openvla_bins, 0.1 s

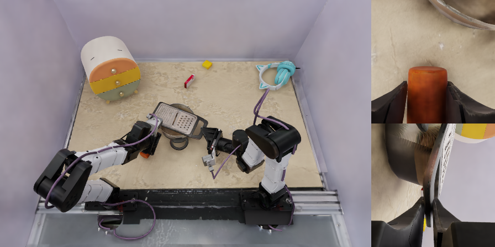R 74 32 999, -89 -25 37, -19 -54 -82, 9. L -155 91 1029, 25 -15 96, 90 39 -18, 42. Camera 974, 0 -47 -88

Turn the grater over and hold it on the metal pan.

128 128 128 128 128 128 0 128 128 128 128 128 128 0
